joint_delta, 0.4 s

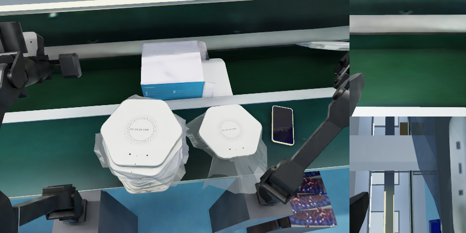R joints -47 133 87 44 -14 89, 476 -747 167, 84 -54 -4, -3 2 -100, 86. L joints 0 70 73 -43 0 0, 355 308 288, 77 1 -64, 1 -100 -1, 86. Camera -124 2 764, 50 -4 -86, -9 -100 0

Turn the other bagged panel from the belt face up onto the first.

R513535509606506521501
